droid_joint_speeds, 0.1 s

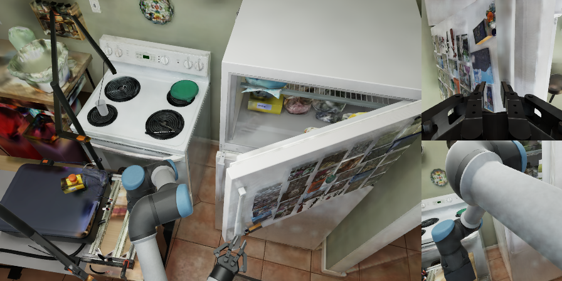R joints -254 -43 69 -206 40 180, 453 -394 385, 56 83 0, -83 56 1, 22. Camera 326 -713 1481, 4 58 -81, 100 -6 0

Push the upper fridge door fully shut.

[0.01, -0.12, 0.21, -0.11, 0.02, 0.00, 0.74]
